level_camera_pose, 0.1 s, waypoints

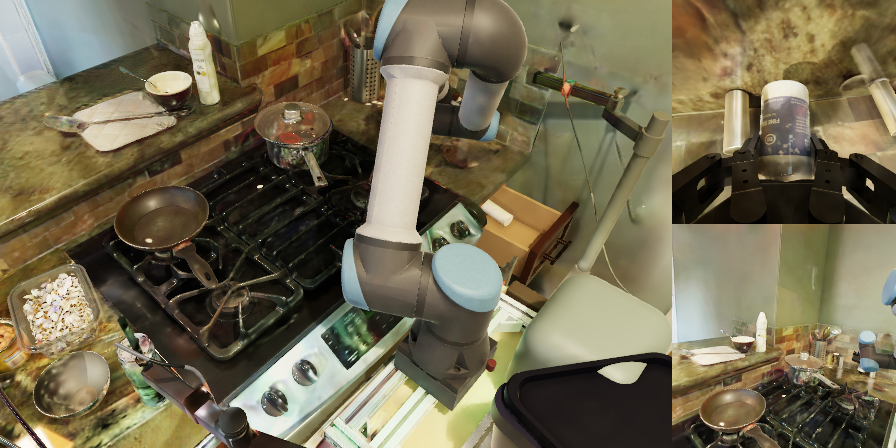R 319 744 1268, 42 67 61, -74 -14 66, 40. Camera 1052, 0 69 72, 100 0 0
R580686567542567561426486566040

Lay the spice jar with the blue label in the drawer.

R599686547543578546454475585030
